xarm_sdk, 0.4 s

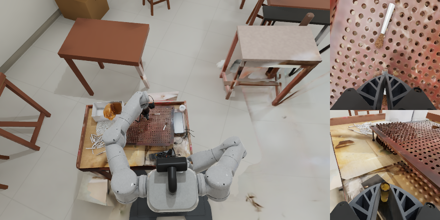R 241 90 46, 45 76 -46, 86 -51 -1, 11. L 533 165 81, -1 -3 -100, -94 -35 2, 6. Camera -95 13 1379, 46 1 -89, -3 -100 -2
right.set_servo_cartesian([241.1, 90.2, 46.2, -179.4, -62.4, 58.7])
right.set_gripper_position(108)
left.set_servo_cartesian([532.8, 164.7, 81.3, 178.7, -1.3, -69.8])
left.set_gripper_position(57)

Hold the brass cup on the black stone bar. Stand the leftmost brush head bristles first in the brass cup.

right.set_servo_cartesian([244.6, 90.2, 59.0, -180.0, -62.5, 59.0])
right.set_gripper_position(0)
left.set_servo_cartesian([447.7, 151.7, 130.1, 179.9, -27.7, -68.3])
left.set_gripper_position(0)
